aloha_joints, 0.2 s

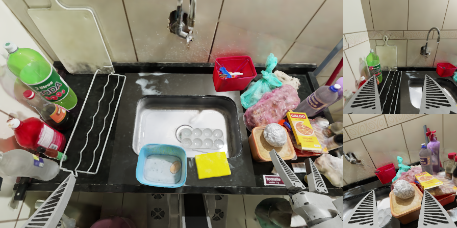R joints -155 -1 13 -168 33 -27 -9, 368 -265 173, 94 -2 -35, -13 -95 -29, 119. L joints 138 10 -138 -167 -141 66 5, 273 339 400, 94 1 -35, 1 -100 0, 119. Camera 242 97 735, 44 1 -90, 1 -100 -1
[2.401, 0.177, -2.404, -2.919, -2.461, 1.157, 0.094, 0.99, -2.703, -0.026, 0.228, -2.934, 0.569, -0.465, -0.154, 0.99]

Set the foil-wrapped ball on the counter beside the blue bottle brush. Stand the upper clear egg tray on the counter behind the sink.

[2.403, 0.193, -2.333, -2.939, -2.419, 1.132, 0.114, 0.66, -2.682, -0.042, 0.269, -2.926, 0.583, -0.494, -0.139, 0.86]
